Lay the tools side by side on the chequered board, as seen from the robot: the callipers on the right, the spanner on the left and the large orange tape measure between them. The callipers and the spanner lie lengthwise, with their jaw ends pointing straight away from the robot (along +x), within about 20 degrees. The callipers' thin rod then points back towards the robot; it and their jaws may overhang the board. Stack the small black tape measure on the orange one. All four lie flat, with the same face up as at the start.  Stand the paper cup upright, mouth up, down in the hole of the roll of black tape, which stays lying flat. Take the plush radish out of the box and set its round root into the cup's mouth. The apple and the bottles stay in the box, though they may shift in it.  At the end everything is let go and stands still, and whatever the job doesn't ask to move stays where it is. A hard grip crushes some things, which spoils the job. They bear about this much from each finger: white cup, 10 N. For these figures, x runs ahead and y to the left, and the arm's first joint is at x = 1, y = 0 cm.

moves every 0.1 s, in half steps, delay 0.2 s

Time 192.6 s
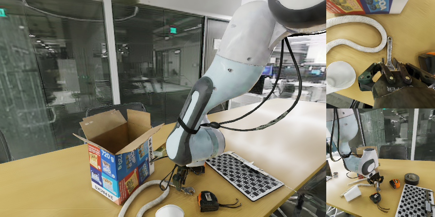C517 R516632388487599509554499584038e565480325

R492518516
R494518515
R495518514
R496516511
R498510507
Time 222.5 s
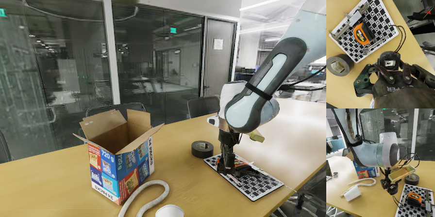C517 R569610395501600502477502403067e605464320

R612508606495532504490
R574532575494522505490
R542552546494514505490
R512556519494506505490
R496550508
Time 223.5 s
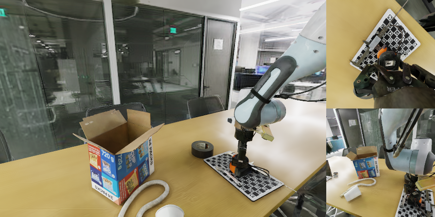C517 R589621413500600499457499410067e612473334

R501492504
R500492503
R501494502
R500494500
R500494497
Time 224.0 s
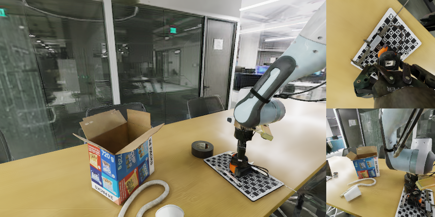C517 R589620414499600500457499410067e612473334

R500494497
R500496497
R500496497
R500496497
R500496497
R502498496
R501498494
R501500494
R501500494
R501500494
hold
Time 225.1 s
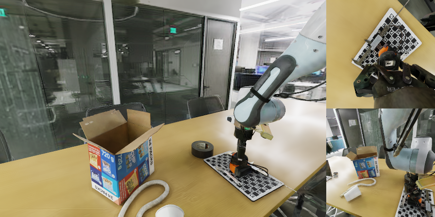C517 R589619414500600500457500410067e612473334

hold
hold
hold
hold
R500500500500500500520
R500500500500500500520
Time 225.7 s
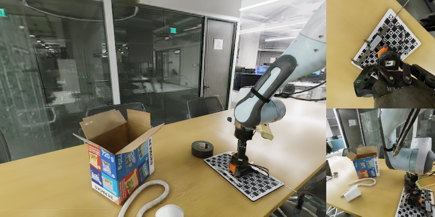C517 R589619413500600500457500410067e612472333

R500500500500500500520
R500502500500500500515
R499504498497500500506
R498506497
R499506498
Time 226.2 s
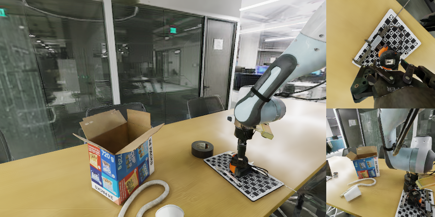C517 R589619414500600500457500410087e612472333

R499506498
R499506498
R500506500
R498504501
R500504503
R498480504
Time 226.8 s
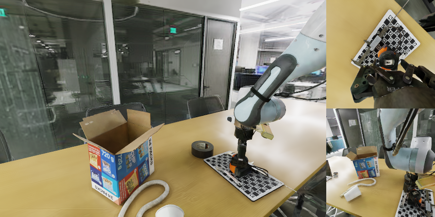C517 R589619413500600499457499410087e612472333

R499456506
R485420494500504500500
R473386480499508498500
R439396446496520495500
R412418416494534492500
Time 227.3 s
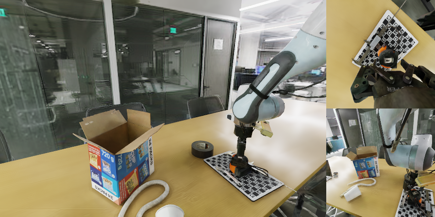C517 R587613413499600498454498411087e610470330

R392450389491544492500
R381474374490548490500
R382486373490552490490
R387488380490554490490
R390486383490554490492
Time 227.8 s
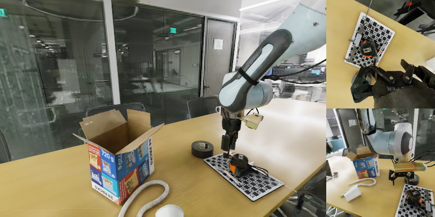C517 R566604397502600491433495426086e602463320

R390486387491554492500
R390484390491554492500
R390486390490554490500
R388486391490554490500
R387486392490554490500
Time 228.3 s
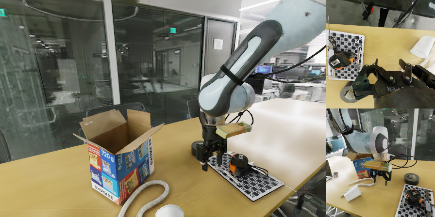C517 R544604377502598483414493450078e595462315

R385488394490554490500
R385488396490554490500
R382490399490554490500
R377494400488554491500
R386520411488550494500
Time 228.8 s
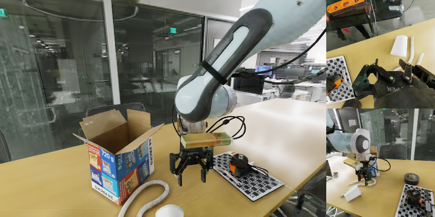C517 R519602353500597475401496485078e588462312

R395546424488546494500
R428568457492532496500
R452580483494520499500
R474564505497512502500
R486544518501506502500
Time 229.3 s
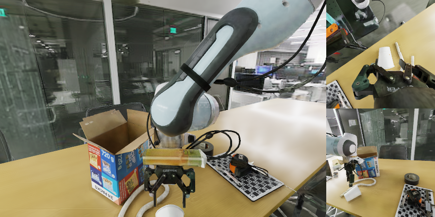C517 R503607337498595469400501509078e582464314

R490522520
R489508518
R489502516
R491502514
R494504512
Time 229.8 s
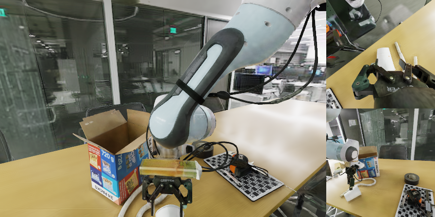C517 R502612338497595468401501511078e579468319

R498504507
R498504504
hold
hold
hold
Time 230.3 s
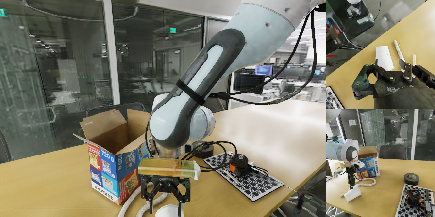C517 R501612339497595470401500511078e579468320

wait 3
R504504499498498501500
R507510500498496501500
R509512498498494501500
R510516500498490501500
R513518500498488501500
R510518500498488501500
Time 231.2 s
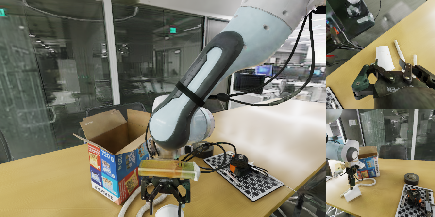C517 R501614339497595469401501511078e579469321

R510518500500488503500
R508518501500486503500
R508516501500486503500
R508516501500488503500
R507518500500488503500
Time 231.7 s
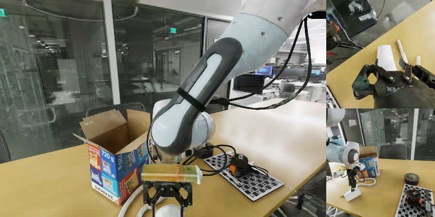C517 R503617339499595469400501506078e578470322

R504516499500490503500
R504518499500492503500
R502518499500492503500
R502518499500492503500
R500520497500494503500
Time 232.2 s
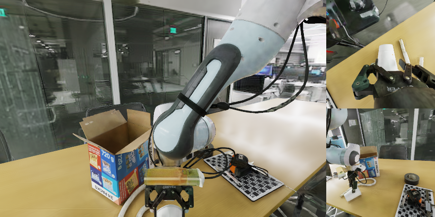C517 R504620339500595469400501504078e578472324

R499520498500494503500
R499518498500494503500
R499518498498494501500
R499518498498494501500
R497518500500494503500
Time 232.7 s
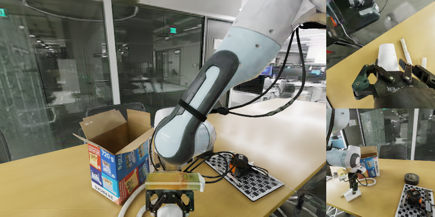C517 R504623339500595469400501504078e577473326

R497518500500494503500
R497516500501494502500
R498516501501494502500
R498516501501494502500
R498518501
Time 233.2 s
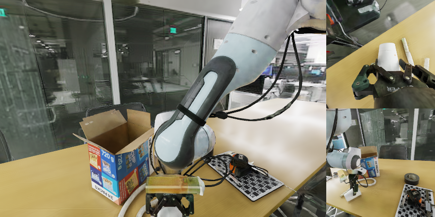C517 R504625339500595469400501503078e576475327

R500500500500500500500
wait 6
R502458503
R506414508
R519380528508498494500
R534356545515494486500
R547374560524492479500
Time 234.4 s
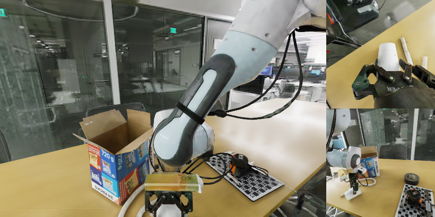C517 R503622341500595470400501504078e576473325

R558404571532490473500
R556440558529492476500
R554468559530494473500
R552482566531494472500
R544488555526496475500
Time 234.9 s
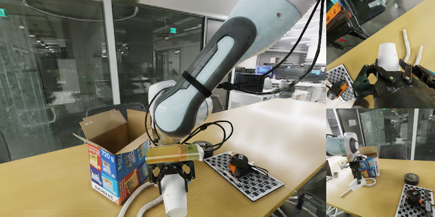C517 R510605354512599487401512500078e580465315

R541488562528496474500
R543488568530494473500
R537490560526494475500
R536492565526496478500
R538496571529498478500
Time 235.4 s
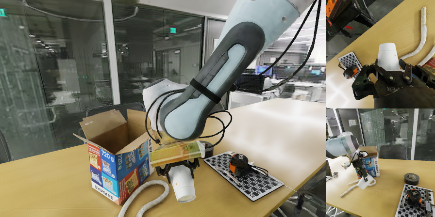C517 R516604366525597506403525500078e579465314

R539496576530498480500
R542496579530500483500
R541496582530500483500
R544496585531502484500
R534496565523502488500
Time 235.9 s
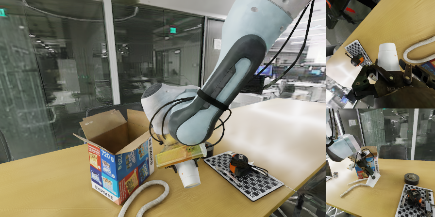C517 R523603380534591524406534504078e578466315

R534498565523504490500
R533496570524504492500
R538496581527504492500
R531498564522502493500
R529500566522504496500
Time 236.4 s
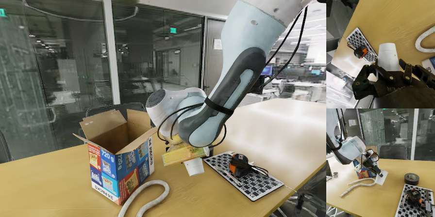C517 R531602396539583540408537513078e576468318

R528500571522504499500
R531500582526504501500
R525502566518504501500
R526506568518504504500
R526506571519504506500
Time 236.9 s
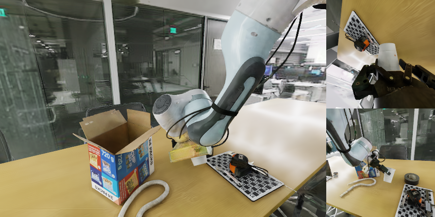C517 R537601409542576550409536521078e576470320

R528504581523504508500
R525506566518502507500
R526506568519504508500
R527506572519504508500
R531506584522504509500
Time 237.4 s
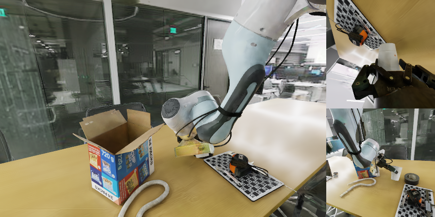C517 R543601423541570558409530528078e575473324

R526508568516502508500
R527510572517504510500
R529510576519504508500
R531508582520504510500
R526510571516502508500
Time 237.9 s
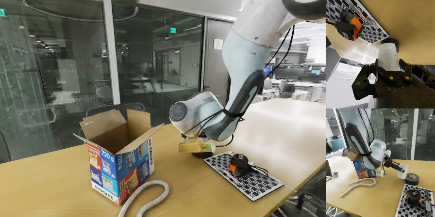C517 R550600437540562567409520536078e575476328

R522518563513502508500
R515522554509502506500
R510524547506500505500
R507524542505500504500
R508522537
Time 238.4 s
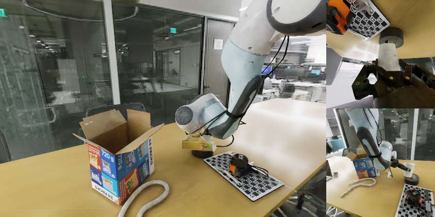C517 R554601448540557572409513540078e574481333

R506518531502500503500
R505516526
R505516524501498504500
R507516522
R508516521502498503500
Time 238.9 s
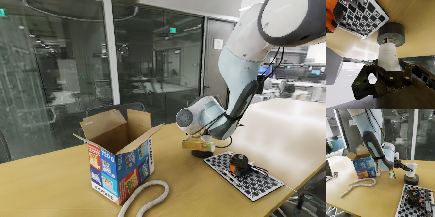C517 R555602454540555573410511541078e573484336

R508514517
R503514510
R502512506
R501510504
R501508502
